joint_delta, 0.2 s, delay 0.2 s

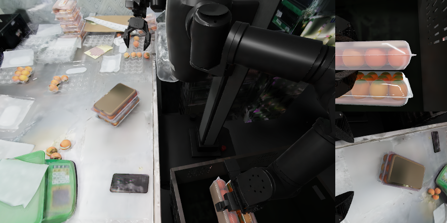R joints 28 -45 -26 -151 2 52 82, 273 -229 227, 17 57 -80, 96 -29 0, 92. L joints 88 33 29 -101 -42 -13 -25, -137 515 -43, 1 0 -100, -99 -12 -1, 51. Camera 112 633 756, -1 -62 -78, -100 2 0

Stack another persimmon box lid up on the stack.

L690417664346561444472460
